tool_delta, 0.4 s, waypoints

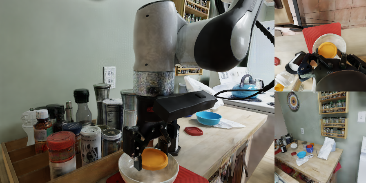R 42 237 359, 2 100 2, -81 3 -59, 79. Camera 292, 1 19 98, 100 -3 0

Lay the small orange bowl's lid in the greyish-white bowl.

R500508522497501501460
